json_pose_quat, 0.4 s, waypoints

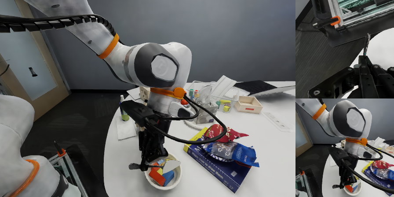R 241 -171 211, -54 -8 -84, 24 94 -25, 2. Camera 122 -329 563, 58 62 -52, 71 -70 -5
{"arm": {"position": [0.241, -0.171, 0.211], "rotation": [0.269, -0.154, -0.947, 0.088], "gripper": 0.002}}

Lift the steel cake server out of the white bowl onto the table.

{"arm": {"position": [0.233, -0.163, 0.214], "rotation": [0.281, -0.148, -0.945, 0.074], "gripper": 0.000}}
